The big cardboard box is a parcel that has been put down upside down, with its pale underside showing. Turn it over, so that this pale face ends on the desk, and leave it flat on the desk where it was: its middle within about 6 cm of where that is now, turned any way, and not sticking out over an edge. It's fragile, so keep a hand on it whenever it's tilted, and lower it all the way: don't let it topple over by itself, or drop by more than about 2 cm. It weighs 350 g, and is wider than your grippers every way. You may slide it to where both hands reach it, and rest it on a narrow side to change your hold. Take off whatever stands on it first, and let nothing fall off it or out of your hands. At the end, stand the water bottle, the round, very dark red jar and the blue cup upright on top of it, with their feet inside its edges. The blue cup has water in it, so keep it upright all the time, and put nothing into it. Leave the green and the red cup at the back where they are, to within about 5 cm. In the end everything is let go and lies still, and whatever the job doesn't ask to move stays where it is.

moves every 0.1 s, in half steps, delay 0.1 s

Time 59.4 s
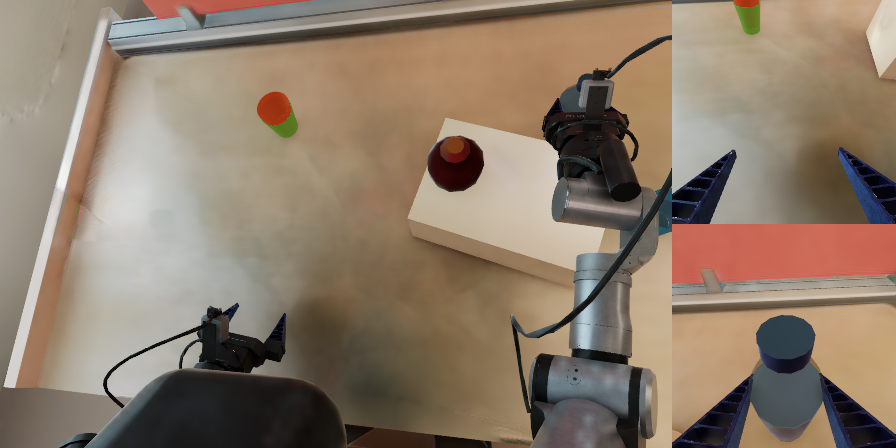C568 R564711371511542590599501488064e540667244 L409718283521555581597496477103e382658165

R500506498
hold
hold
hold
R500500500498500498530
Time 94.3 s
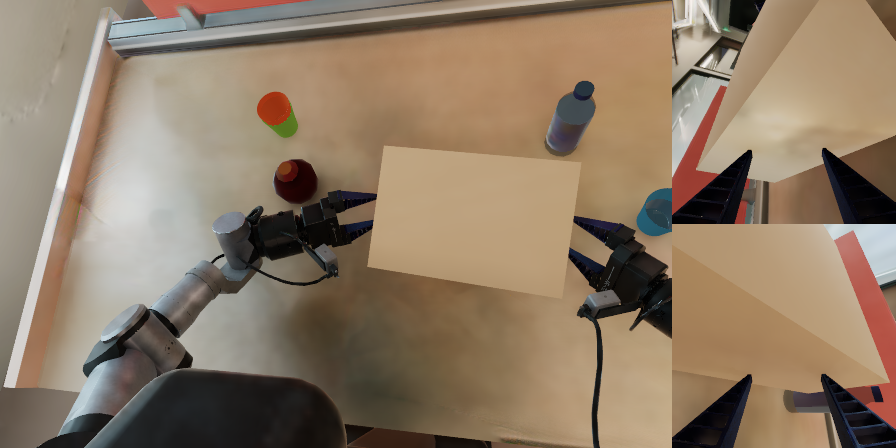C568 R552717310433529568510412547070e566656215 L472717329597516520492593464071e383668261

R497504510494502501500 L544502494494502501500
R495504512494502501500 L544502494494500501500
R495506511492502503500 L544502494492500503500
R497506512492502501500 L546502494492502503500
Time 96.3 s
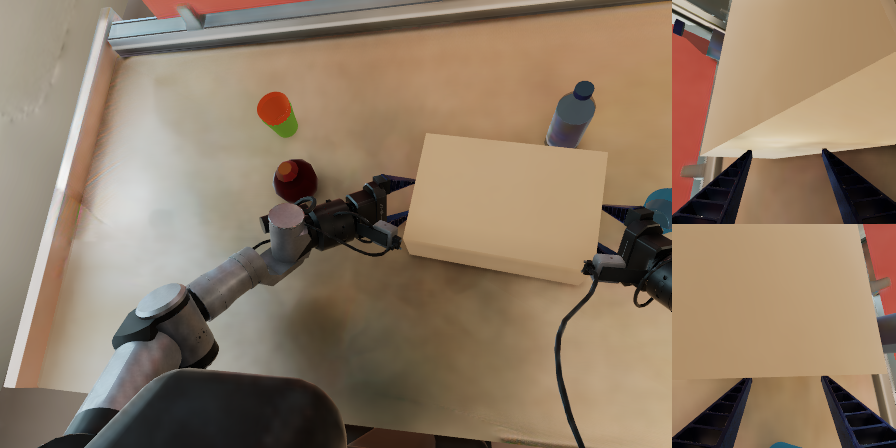C568 R567732318454556569517429569070e568652221 L488732339585541534485579441071e397665268

R490500499503494506500 L504496482497506494500
R500498496501496506500 L493496485498506496500
R510498497 L485496491
R510500499 L490498497
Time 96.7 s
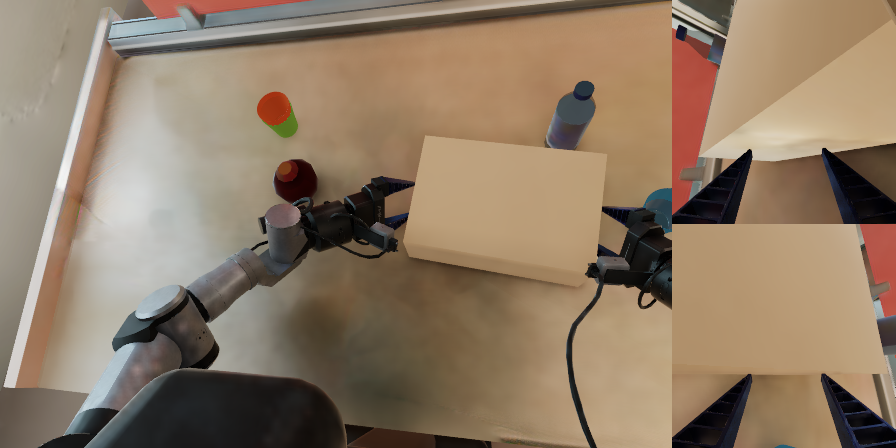C568 R567732317451554568517430569070e567653224 L487732338586540532485579440071e396666267

R525482490 L476480498
R538462480 L458460498
R548438474 L453440494
R540428472 L465426485
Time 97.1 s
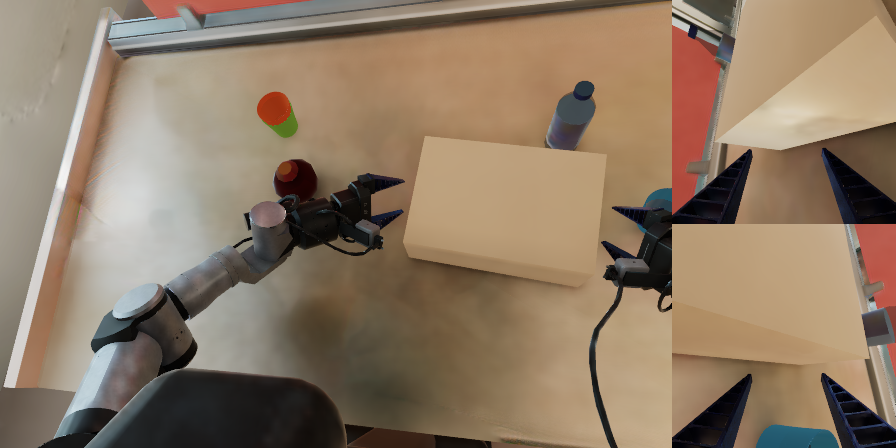C568 R573726315450554568517430569070e569650223 L480727338586540532486579440071e386663268

R528426473 L476420482
R518428476 L482422482
R507458485 L495454484
R501490494 L501484492
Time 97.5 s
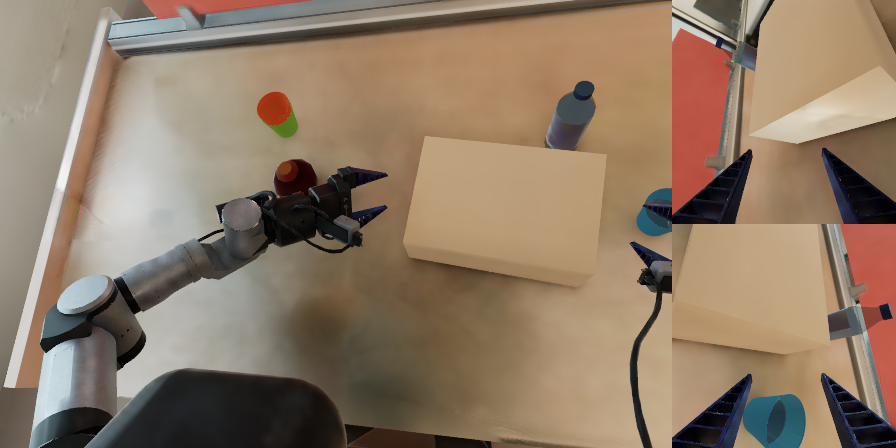C568 R579712310450554568517429569070e575640215 L475712336586540531486579440071e373653270

L501502494
hold
hold
R499490506502504498523 L501488492500496502510
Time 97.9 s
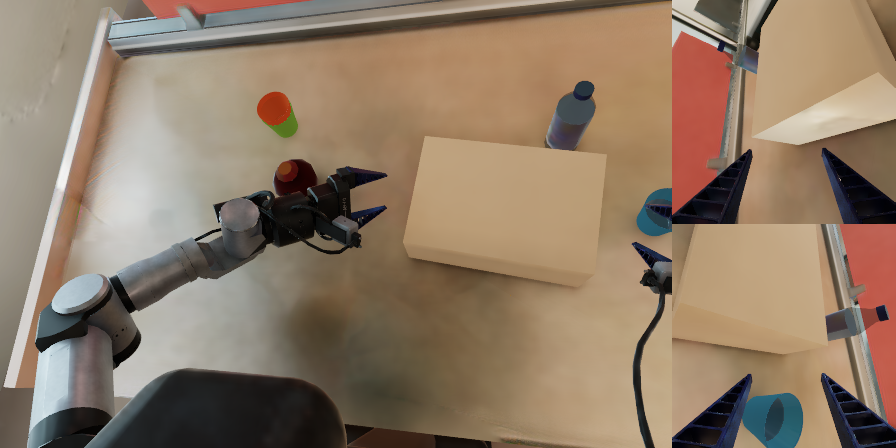C568 R578711310450554568517429569070e576638214 L475712335586540531485579440071e371651271

R495480512504508496523 L499478486501494506510
R490468519503510494513 L500468476501494510506
R486466519503510494500 L499466472501492510500
R489478511523480464500 L504478478538516523500
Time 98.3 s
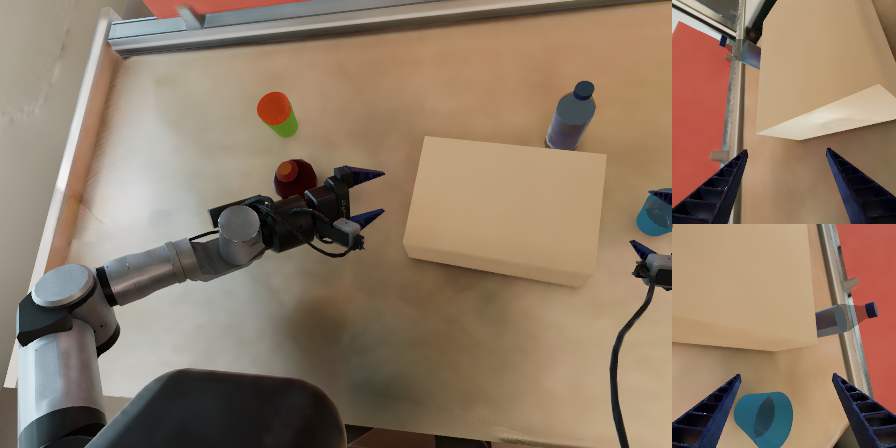C568 R578707313457554572519427566092e577635210 L474707333582544536485578439080e368644273

R494494503540450432500 L505494488574542535500
R500500500545442422500 L500502498584548539500
R502496502547442421500 L498502500584546537500
R502498500547444423500 L500500500584544537500
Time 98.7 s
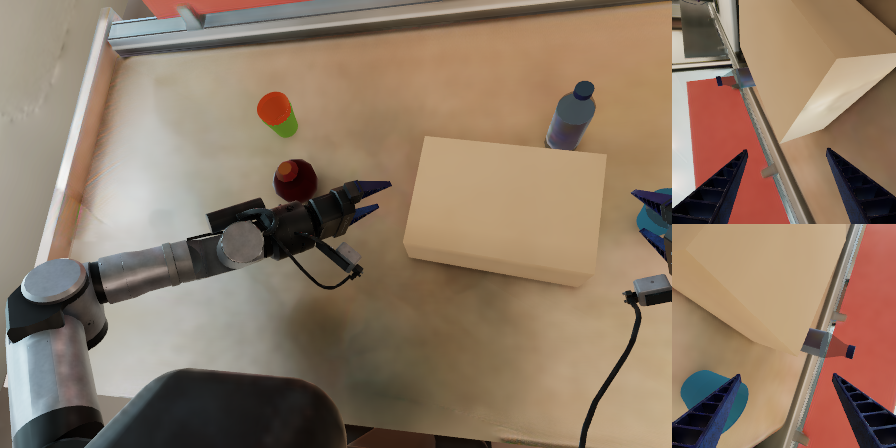C568 R576705314458555572460417539092e576638207 L474705331582545536454589493080e367641274

R504498502545444424500 L498500500582544537500
R506498501545444422500 L498500502584546537500
R505494506547442423500 L498500504584546537500
R502496504547442423500 L498500504582544537500e497546470
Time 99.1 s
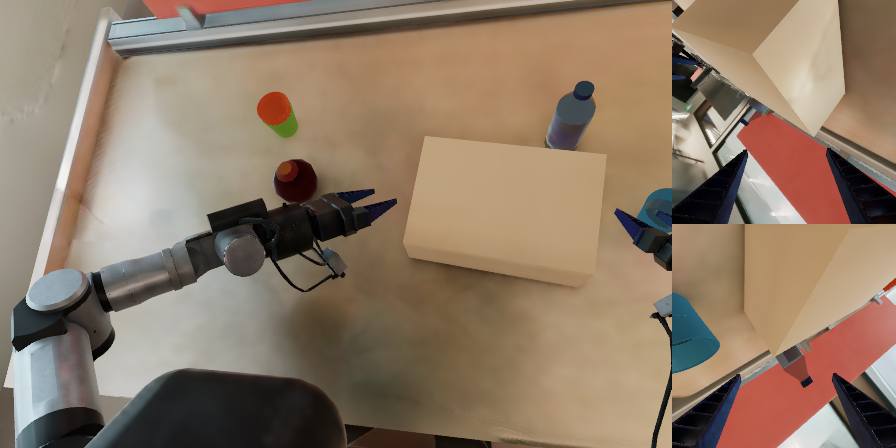C568 R576706313458555572413452486092e573645207 L475705330582545536443555561080e366646271

R505494506547444423500 L496498504582544537500e499544470
R504496504545444424500 L496500504584544537500
R502496504545444422500 L497500506583544535500
R502496504547442421500 L498500504582544537500
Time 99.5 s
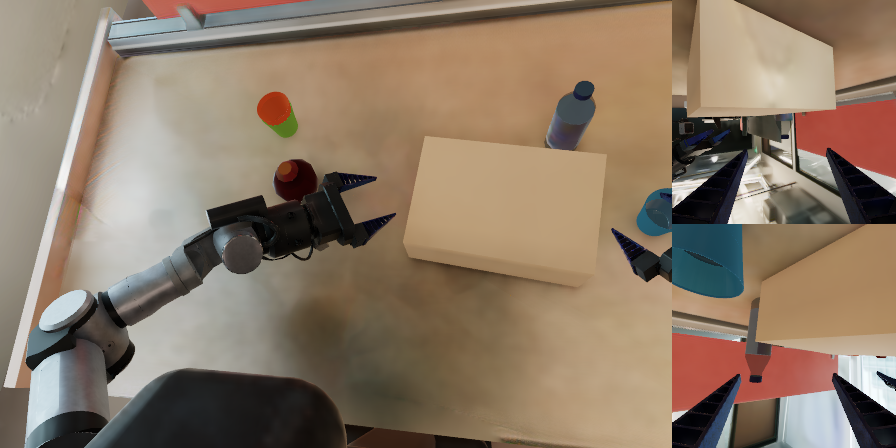C568 R577706313458555573421517441092e571649212 L475705330582545536465490593080e366655265

R500496504547442423500 L496500504582544537500
R502496504545444424500 L498500502584544537500
R502496504545442422500 L498500502584544537500
R500496504545442422500 L498500502584546539500
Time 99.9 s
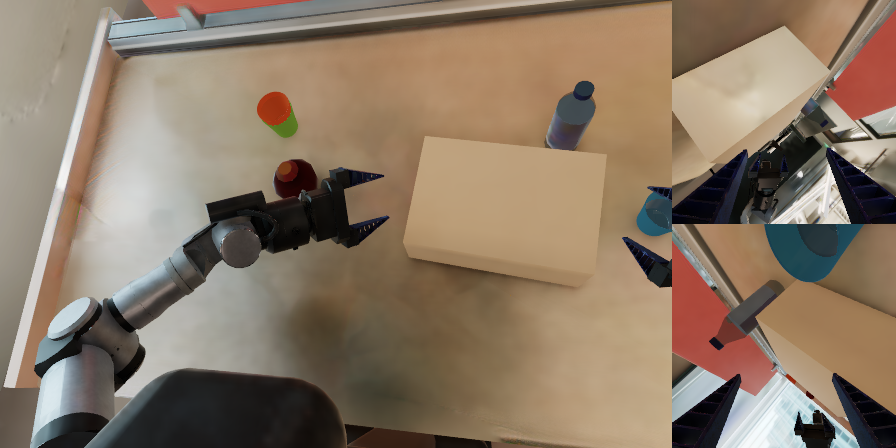C568 R577706313458554573478572434092e570650215 L475705330582545537506431572080e368658263

R498496504547442423500 L498498502582546539500
R498498500547442421500 L498498504582546537500
R500498500545442422500 L500498502584546537500
R500498500545442422500 L498498502584544537500
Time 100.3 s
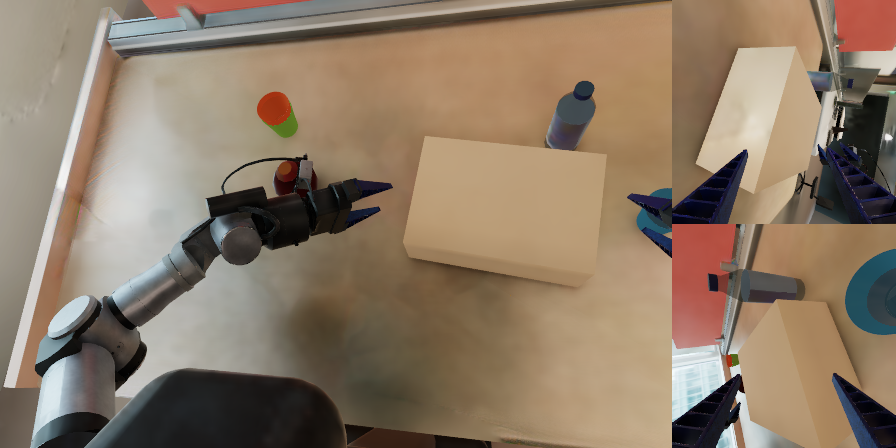C568 R577706313458554573549581468092e570651215 L474706330582545536544411510080e368658264

R498498502545442422500 L500498500584546539500
R498500500545442422500 L500500500584546539500
R498498500545442422500 L502498500584546539500
R502498500529482447500 L500500498548526522500
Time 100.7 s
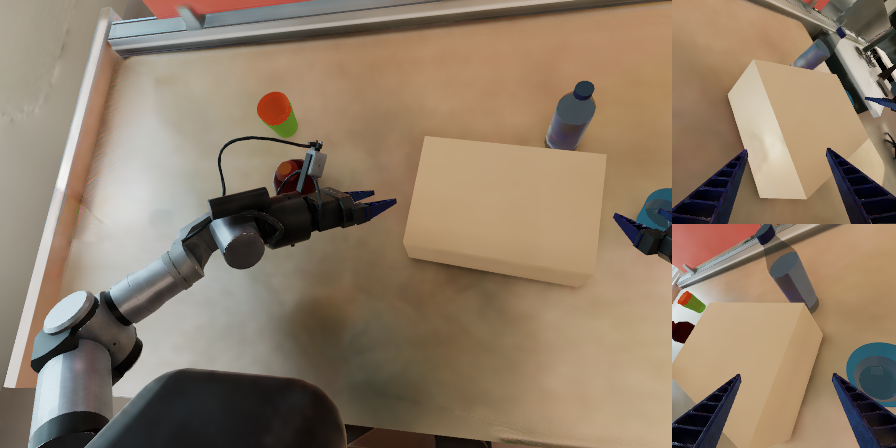C568 R577705314458554573589539522092e569652211 L474705331581545537558442443080e368656265

R502498502516520474500 L500498498512508505500e500504498
R496500496512530483500e473528420
R496496498515528485500e470526432
R496494500515530485500
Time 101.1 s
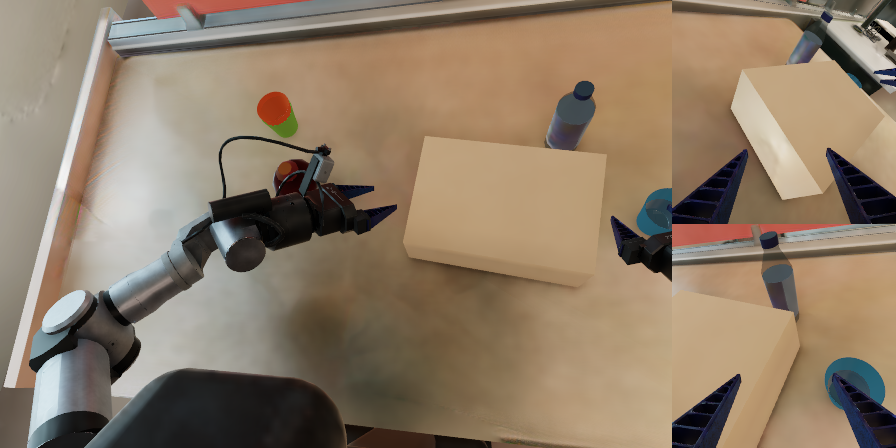C568 R578706314478552583598516516092e566656198 L475705330582545537556454431080e367655266

R498496500512530483500
R490498499512528483500
R492498499513528485500
R490496501509516493500
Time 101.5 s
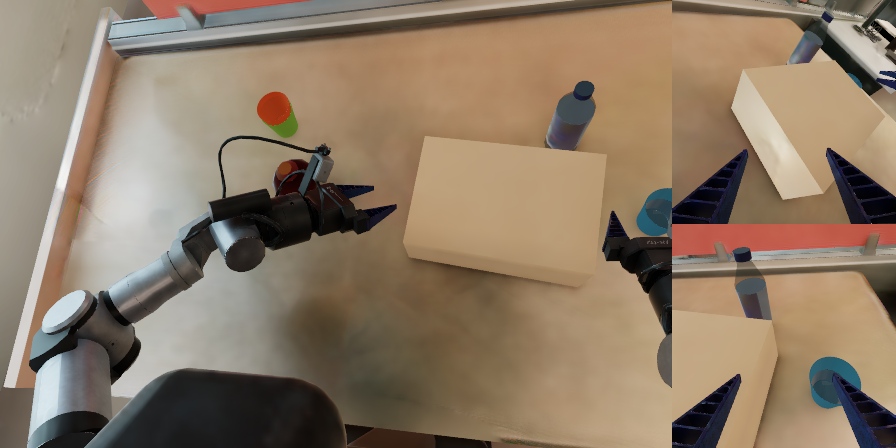C568 R579706314505546589600502493092e559661189 L474705331582545537556454431080e367655266

R494494503504504500500
R502494502
hold
L498502500e500502500
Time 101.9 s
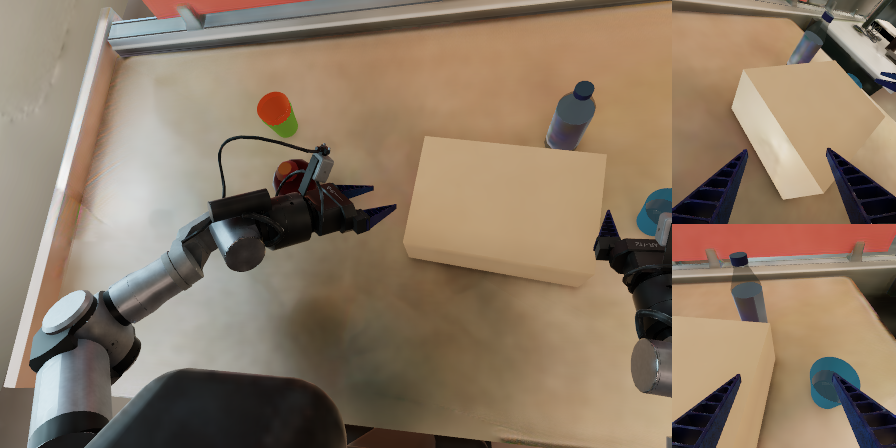C568 R578705314509543590599501489092e554666188 L474705331582545537556454431080e367656265

L494506497500500504500e500504496
L486514495499500510500e497508492
L477516494499500514500e497512486
L466518499502496518500e494514482
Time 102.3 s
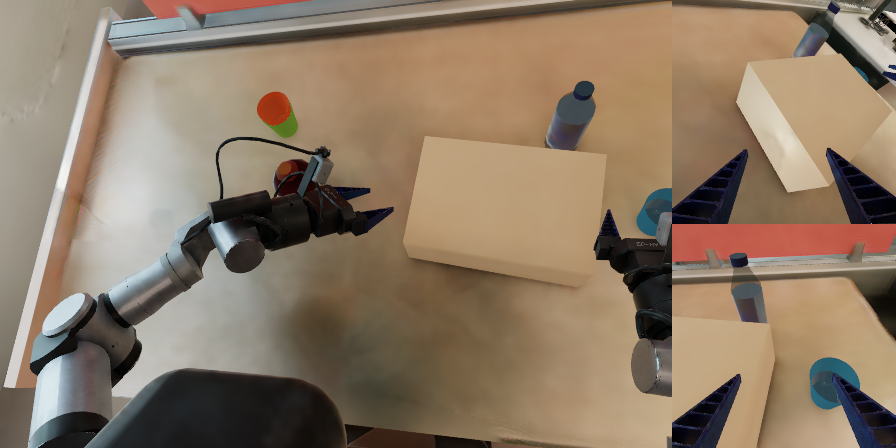C568 R578705314509543590599501489092e554665188 L472708330579549537559457432080e367657264

L450522507502492522500e492516479
L435522516502488524500e492518477
L418520530504482526500e492518475
L403516539507474528500e489518473
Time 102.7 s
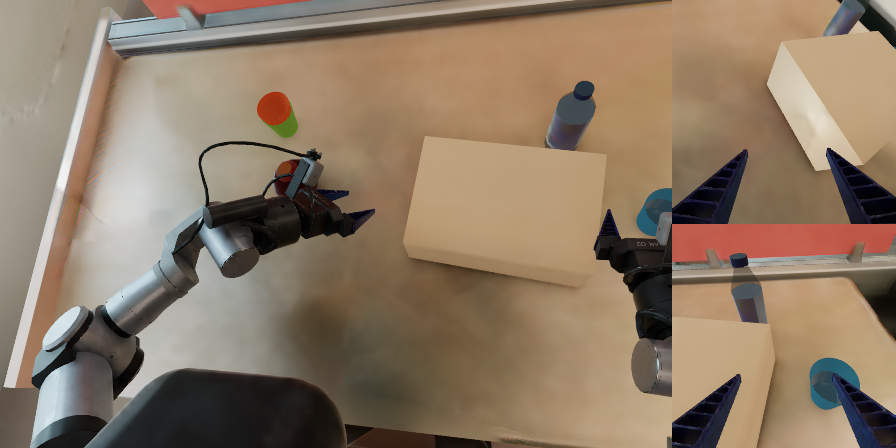C568 R578705314509543590599501489092e554665188 L459713333566561543570469436080e365660260

L391510542507468528500e491518473
L385502543507466528500e491516473
L381496541506464524500e492514475
L387490534508466519500e492512477
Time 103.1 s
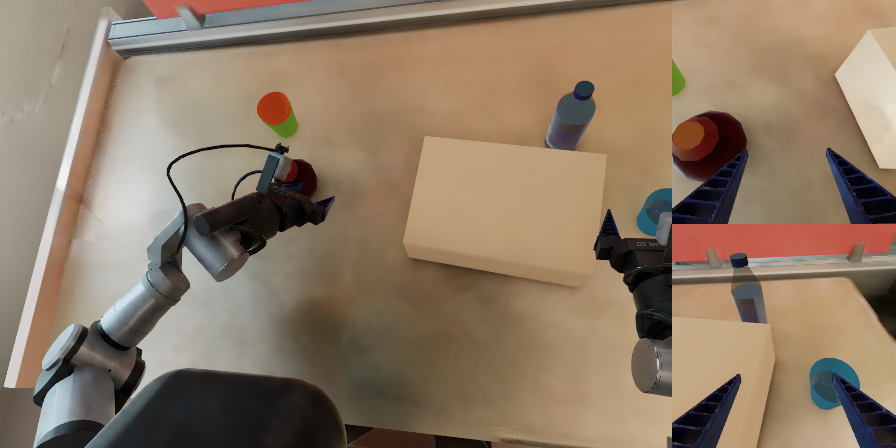C568 R578705314509543590599501489092e554665188 L436715342540570559588488454080e364663255

L400488525508470517500e492510479
L425488517505476512500e495506486
L459490510503486506500e497504492
L484494503502494502500e500502496
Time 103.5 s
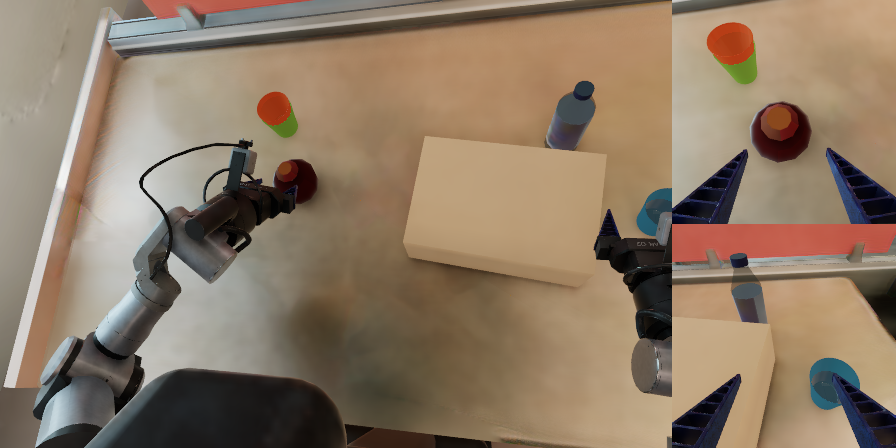C568 R578705314509543590599501489092e554665188 L417713347520571567596499472080e362665251

hold
hold
hold
hold
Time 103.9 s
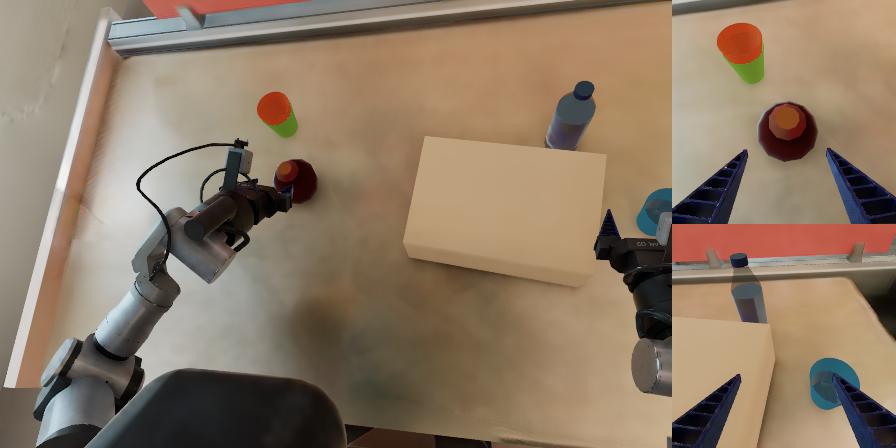C568 R578705314509543590599501489092e554665188 L416713347518571568597500474080e363665251

L505506510e505500506
L509526529e520502518
L515550549e535504531
L515562557e544502538
L513558551e541500536
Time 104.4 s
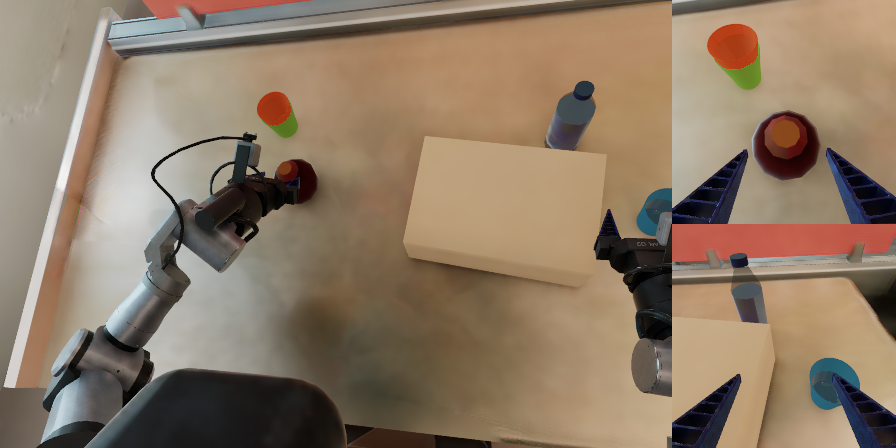C568 R578705314509543590599501489092e554665188 L418719354519570569597499474080e367666254

L507538533e528498524
L501518512e513500511
L500504502
hold
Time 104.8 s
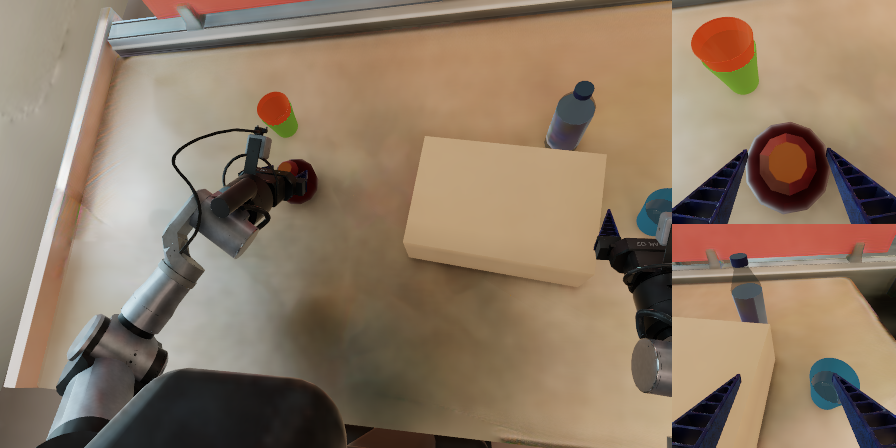C568 R578705314509543590599501489092e554665188 L420725360518570569597500474080e372666259

hold
hold
L500502500500502500460
L500502500500500500460
L498500500500500500460
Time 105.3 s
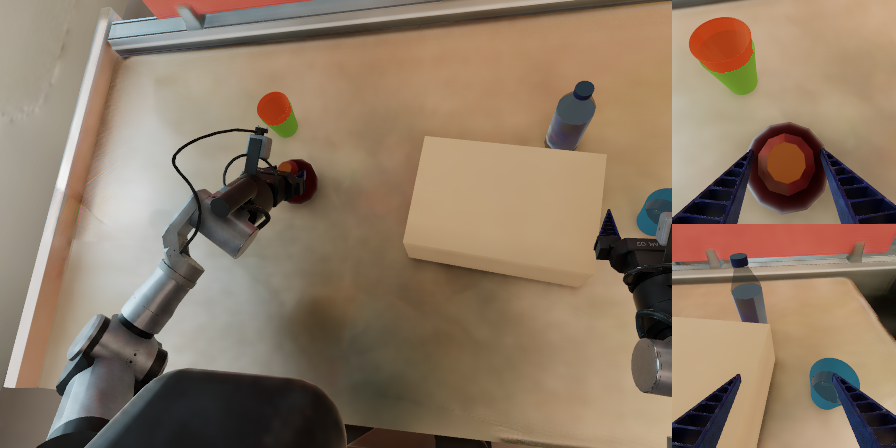C568 R578705314509543590599501489092e554665188 L420725360519570568596500474059e372666259

L500500500500500500460
L500500500500500500460
L500500500500500500460
L518476494500506500490
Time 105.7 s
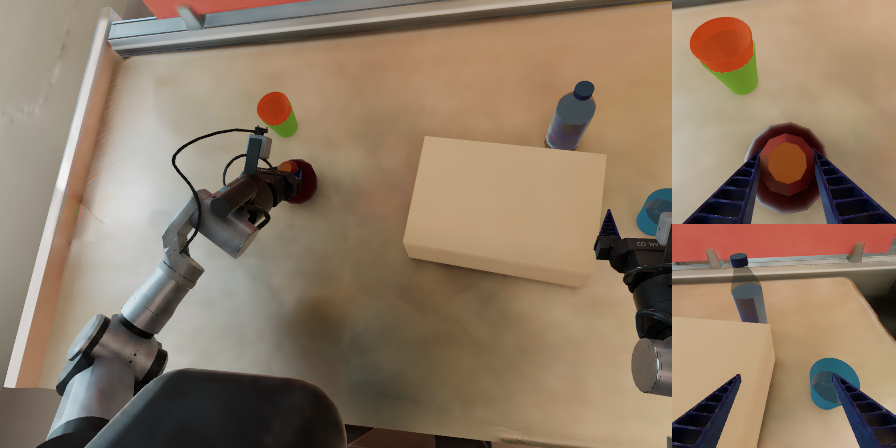C568 R578705314509543590599501489092e554665188 L420725360519570568597500474050e372665259

L535454489500510500490
L569432488502518500490
L591428484502524500490
L600426479502526498490
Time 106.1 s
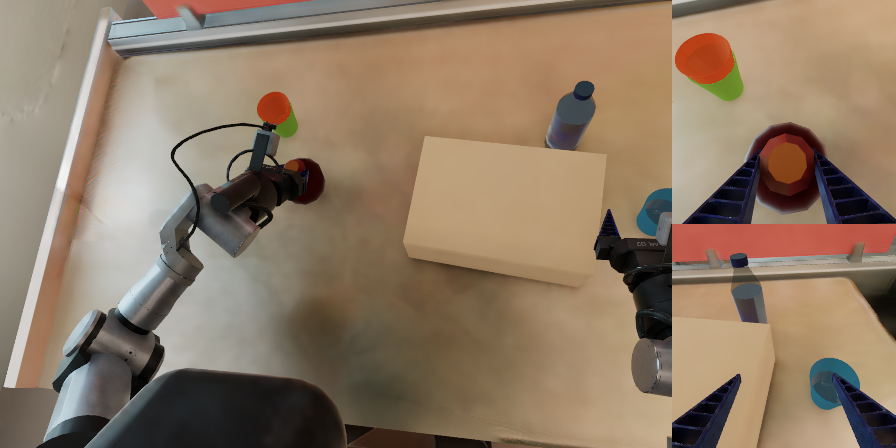C568 R578705314509543590599501489092e554665188 L428718357524572565594500466050e372663261

L600428479504526498490
L602428479504526498490
L600430477502526498490
L600428477502526500490
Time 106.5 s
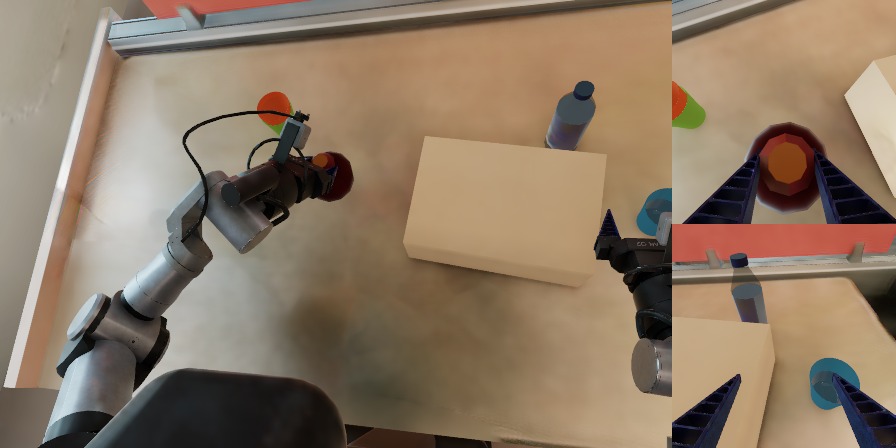C568 R578705314509543590599501489092e554665188 L448705351536572560586500449050e376660267

L598428477502526500490
L600428477502526498490
L598428477502526498490
L596430477502526498490
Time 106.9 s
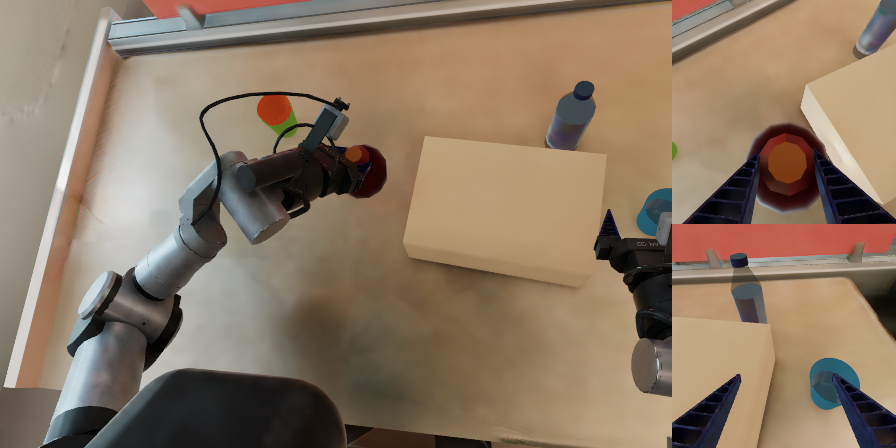C568 R578705314509543590599501489092e554665188 L468692346546572552575500434050e385654274

L596430477502524498490
L587438480502522500490
L577444483502520500490
L541466492502510500490
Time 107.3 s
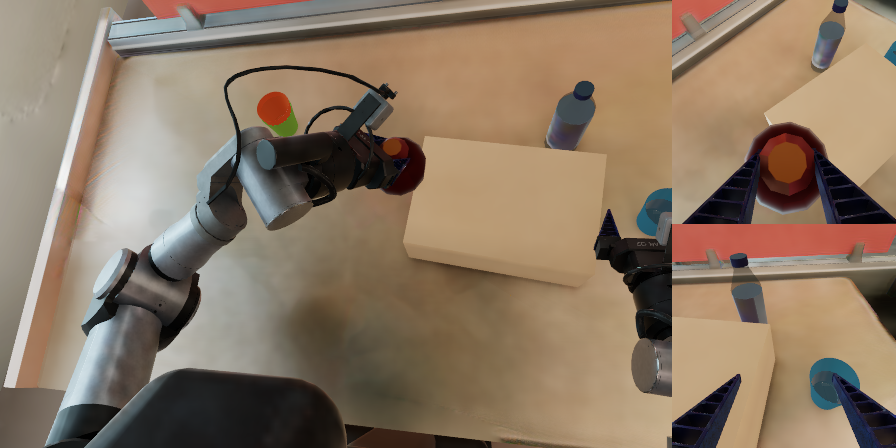C568 R578705314509543590599501489092e554665188 L486680341554571544563500422050e395648280

L514486499
hold
L500496504
L500496504
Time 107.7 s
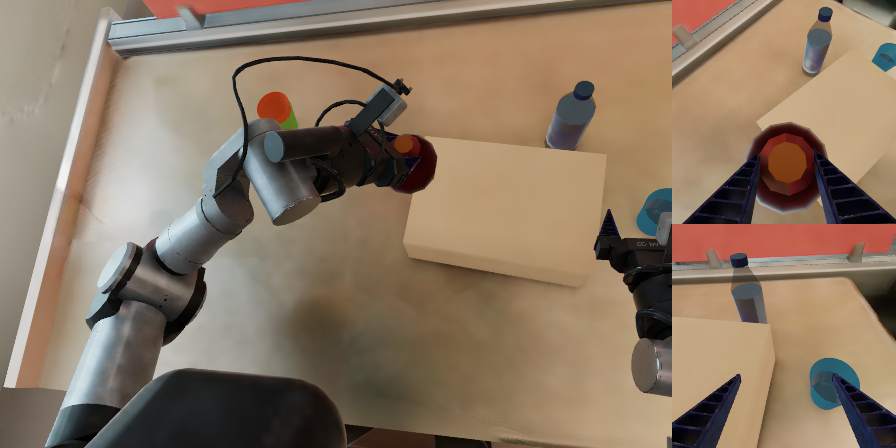C568 R578705314509543590599501489092e554665188 L489677340556571543561500421050e398646281

L502496502
L502494502
L502494502
L502496500
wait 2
L534540497498498498490e524516494
L597612479e570540480
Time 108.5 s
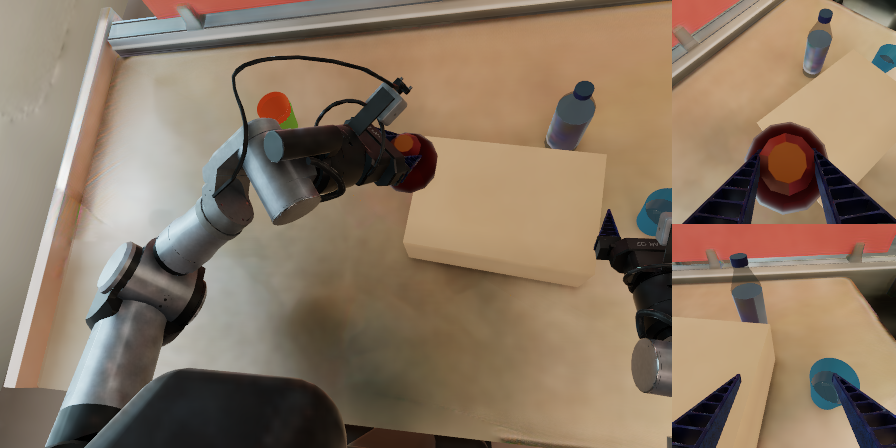C568 R578705314509543590599501489092e554665188 L490677341556570544561500421050e399646281

L611640458498502502490e584544470
L557584467e545524482
L506522495
L496504502
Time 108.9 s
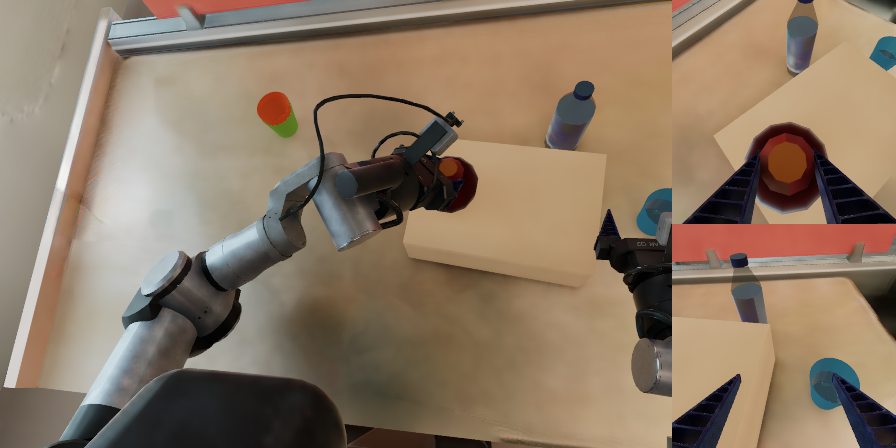C568 R578705314509543590599501489092e554665188 L506695336557570543561500421050e410652277

L496504500
L498504500
L498504500
L498504500
L498504500
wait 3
L498502500500500500531
L498502500500500500531
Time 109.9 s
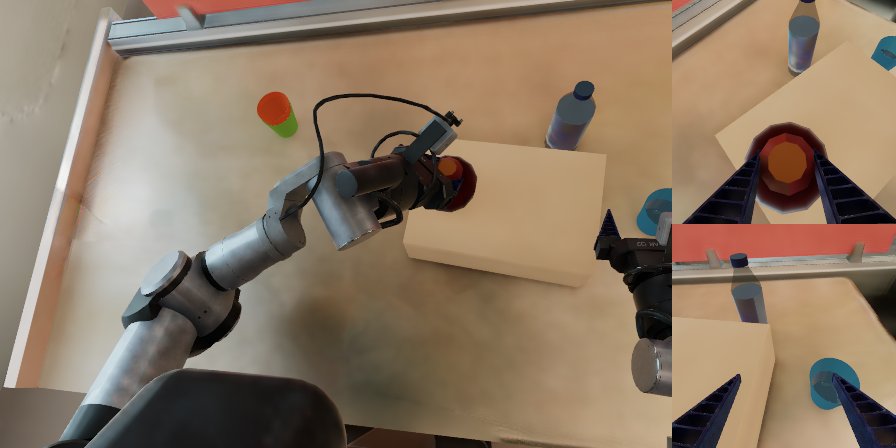C568 R578705314509543590599501489092e554665188 L506695336556570543561500421052e410652277

L500500498500500500527
L502498498500500500508
L482476484e471482513
L463452469e447480517
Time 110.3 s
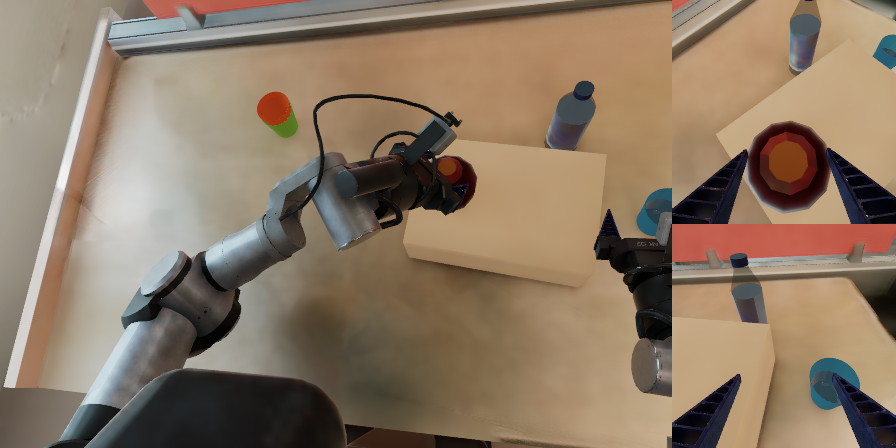C568 R578705314509543590599501489092e554665188 L505695335556571543561500421080e408651278

L448428459
L445416447
L437412448
L437414446
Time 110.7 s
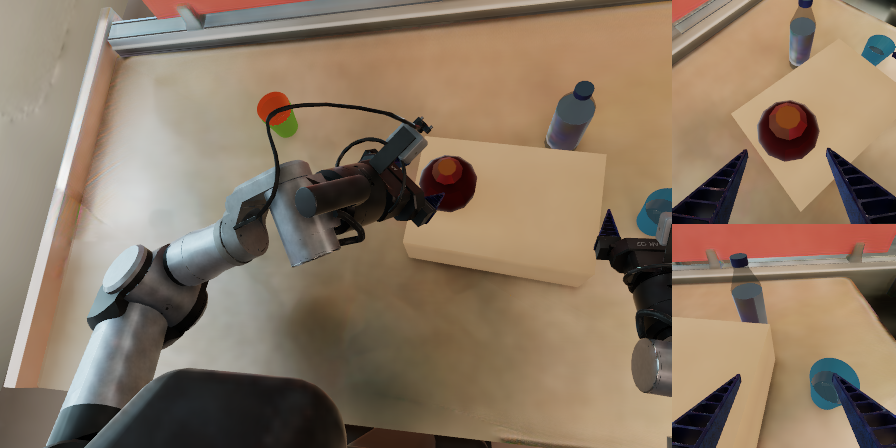C568 R578705314509543590599501489092e554665188 L493681327555571543562500421080e396647280

L443422451
L450430456
L472458474
L493482493
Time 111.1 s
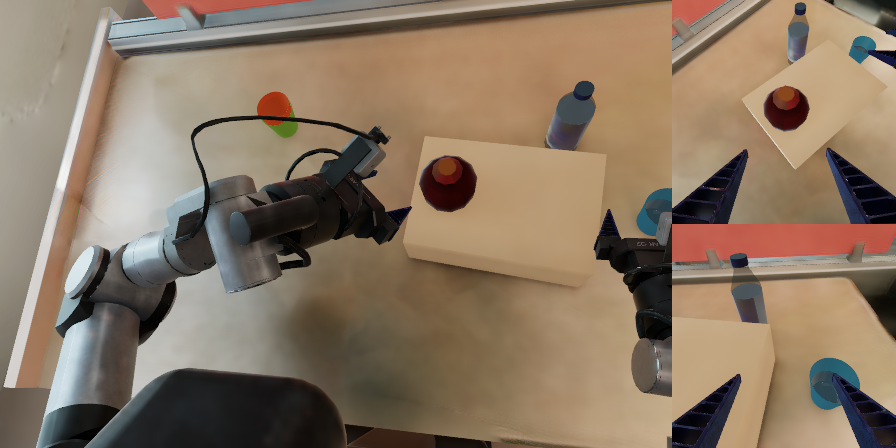C568 R578705314509543590599501489092e554666188 L482668318556571543561500421080e387643281

hold
hold
R495504514e495508512
R478508550e490526547
R455512597500502502500e480540590
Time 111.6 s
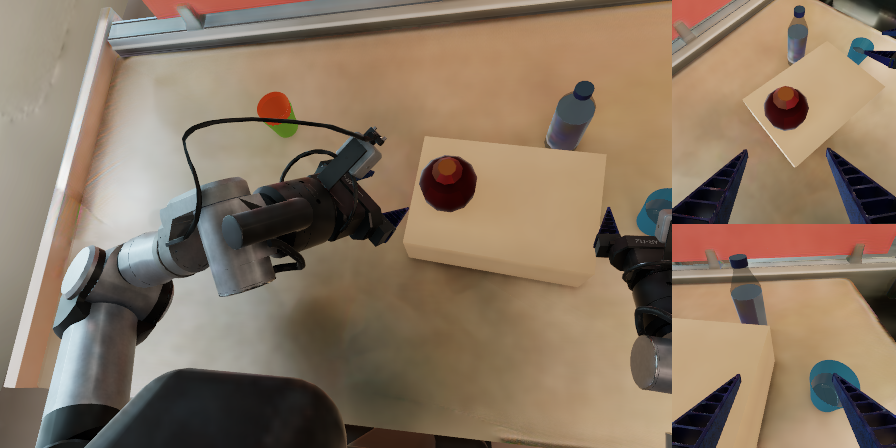C568 R578705316510543590599500489092e553667191 L481667318556571543561500421080e386643281

R433502629e473542621
R420486640e468532631
R425476623502500500500e469518617
R445478581e477508576
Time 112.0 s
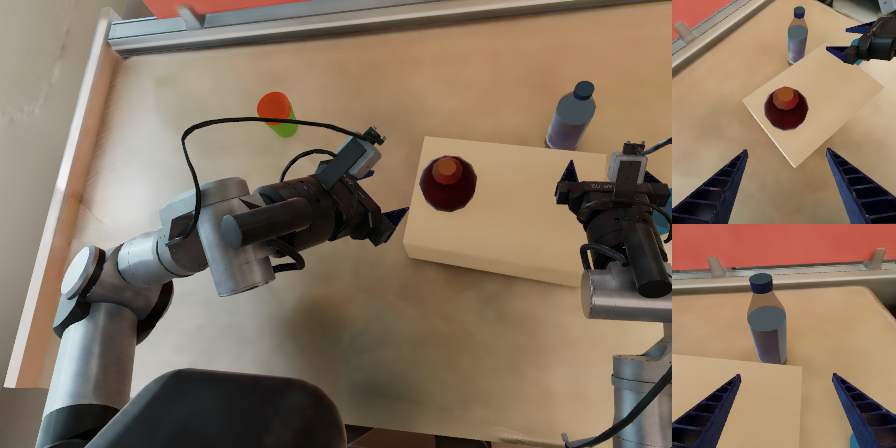C568 R566704341511543590599501488092e549674211 L481667318556571543561500421080e386643281

R473492533e489502531
R495502507
R500506498
hold
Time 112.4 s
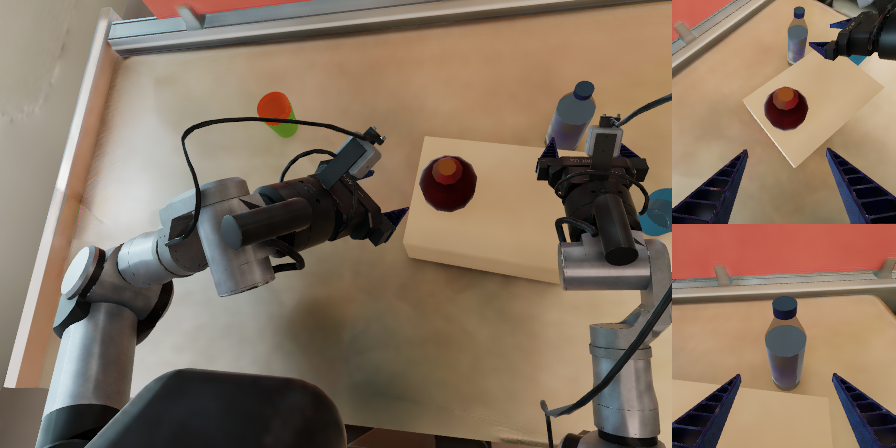C568 R561702348511542590599501488092e546674220 L481667318556571543561500421080e386643281

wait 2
R499506506e497500506
R500514522e496498520
R502522542e494494541
R503530558e491488557
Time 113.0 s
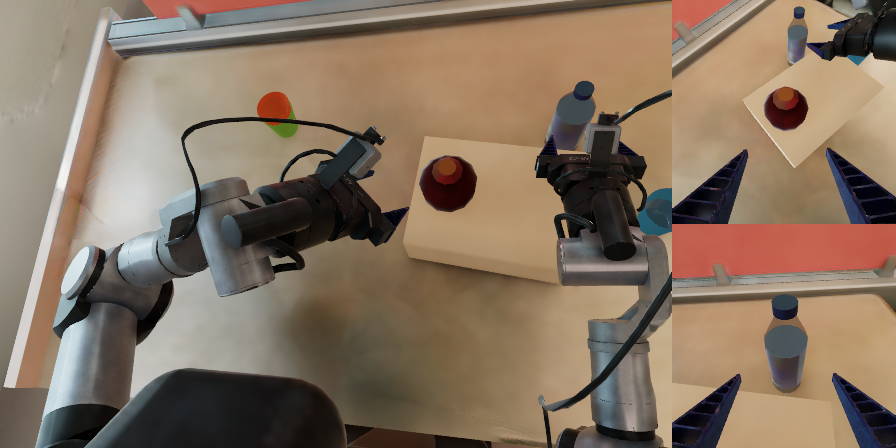C568 R561704351511542590599501488092e546674223 L481667318556571543561500421080e386643281

R504534566500498502500e490484567
R504532566e488478569
R509528559e486476568
R509524549498502498500e487476559
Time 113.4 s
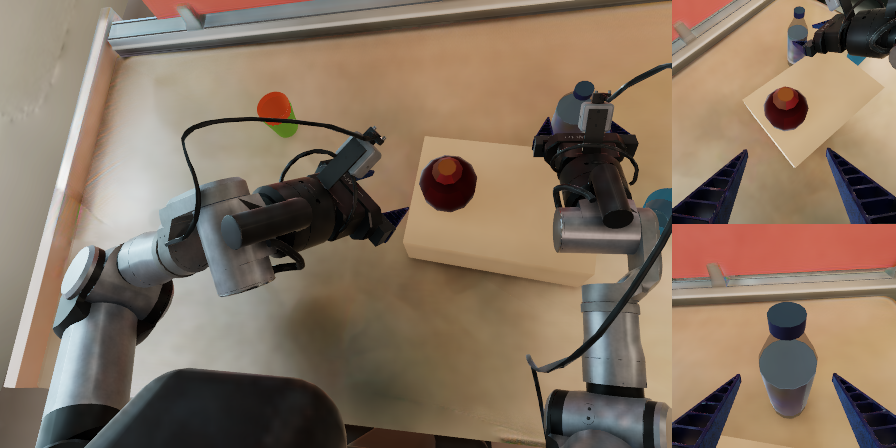C568 R562710363510542590599501489092e544670235 L481667318556571543561500421080e386643281

R507516537e488478547
R504510524e493486529
R501504510e497494512
hold
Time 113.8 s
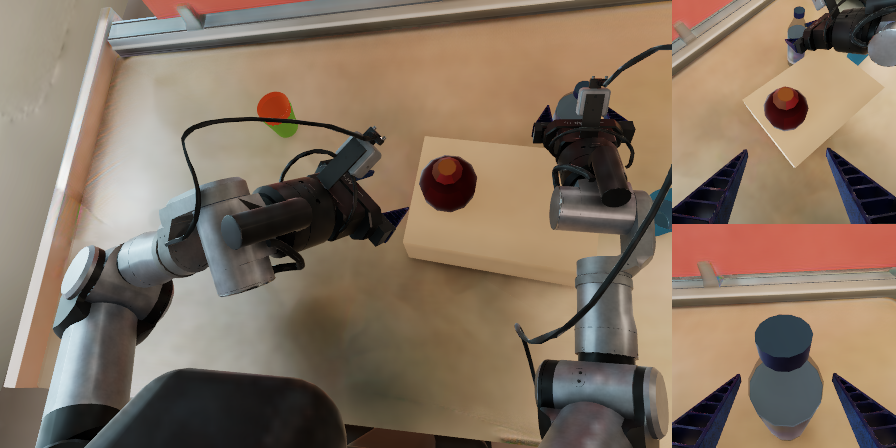C568 R564713370511543590599500488092e542667244 L481667318556571543561500421080e386643281

hold
hold
hold
R500498500500500500460
R500498500500500500460
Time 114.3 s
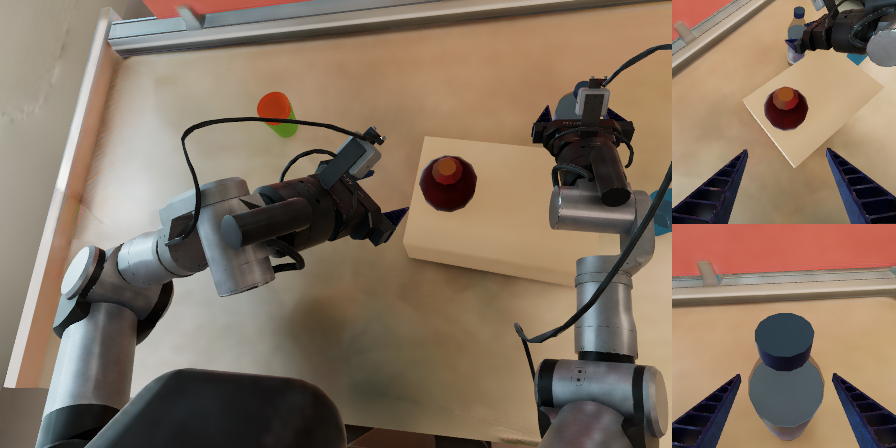C568 R564713370511543590599500488086e542667244 L481667318556571543561500421080e386643281

R500500500500500500460
R500500500500500500460
R500500500500500500460
R500500500500500500460
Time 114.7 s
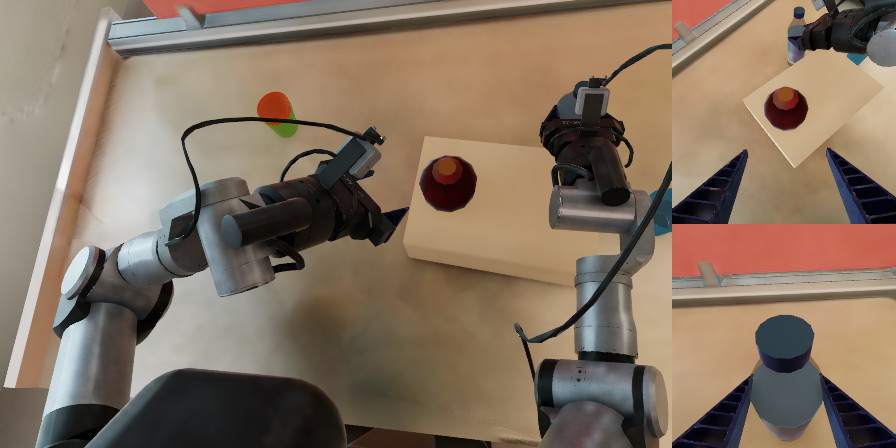C568 R563713370511543590599500488064e542667244 L481667318556571543561500421080e386643281

R496474496500498500490
R493446493500496500490
R489408487504490498490
R480390484504484498490
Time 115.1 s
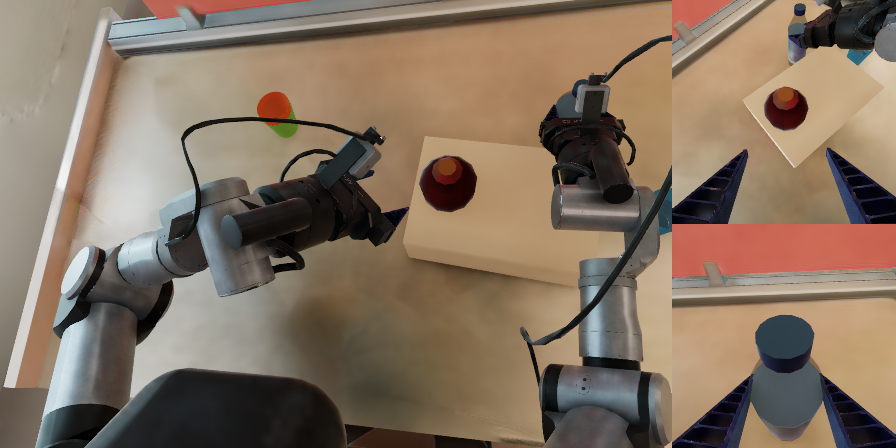C568 R562708368508544589600501490064e544667242 L481667318556571543561500421080e386643281

R474386480504482500490
R476386480504484500490
R478388478504484498490
R476388478504482498490
